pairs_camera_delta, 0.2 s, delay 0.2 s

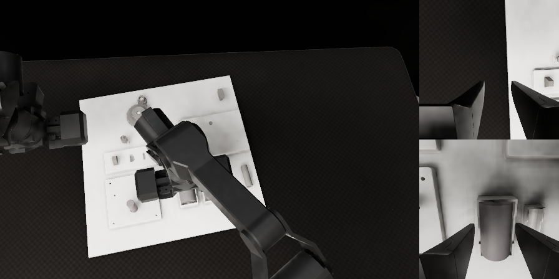R -51 104 771, -3 38 92, 98 -17 10, 42. L -321 3 720, -5 18 98, 99 -12 7, 28. Camera 778, 1 -43 -90

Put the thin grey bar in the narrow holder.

R: position x=+14 y=-14 z=-22 rotation rx=-0.1 ry=+0.1 rz=-0.1 grip=+1 | L: position x=+0 y=+0 z=+0 grip=-1
